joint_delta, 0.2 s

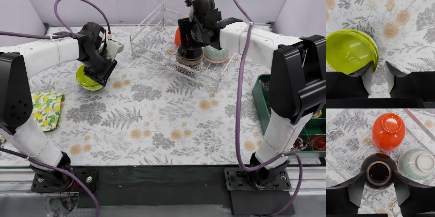R joints 24 106 81 -14 8 6, 469 -114 155, 76 18 -62, 25 -97 2, 58. L joints -15 99 68 -37 -2 18, 352 225 72, 37 -7 -93, -51 -85 -14, 27. Camera -136 -8 706, 50 0 -87, 0 -100 0

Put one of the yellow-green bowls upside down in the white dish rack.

R502499477510500499459 L507500522506505500499
